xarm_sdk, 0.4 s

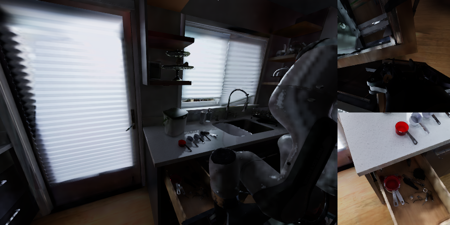R 140 239 -28, -8 -17 -98, 27 94 -19, 55. Camera 36 606 525, 77 -58 -27, -60 -80 1
arm.set_servo_cartesian([140.0, 238.9, -28.3, -169.2, -1.9, 163.5])
arm.set_gripper_position(529)

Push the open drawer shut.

arm.set_servo_cartesian([135.8, 240.7, -69.4, -170.0, -2.4, 162.9])
arm.set_gripper_position(523)
